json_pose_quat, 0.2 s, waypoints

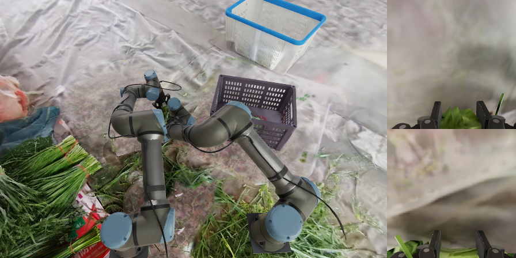R 749 115 16, 27 1 -96, -55 82 -15, 45. L 867 203 25, -2 -18 -98, 56 -82 14, 44. Camera -144 24 1237, 56 -1 -83, -4 -100 -1
{"right": {"position": [0.749, 0.115, 0.016], "rotation": [0.134, -0.298, 0.945, -0.035], "gripper": 0.045}, "left": {"position": [0.867, 0.203, 0.025], "rotation": [0.082, 0.953, 0.288, -0.035], "gripper": 0.044}}

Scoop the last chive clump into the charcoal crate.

{"right": {"position": [0.752, 0.118, 0.021], "rotation": [0.136, -0.298, 0.944, -0.034], "gripper": 0.044}, "left": {"position": [0.864, 0.203, 0.023], "rotation": [0.082, 0.953, 0.289, -0.038]}}
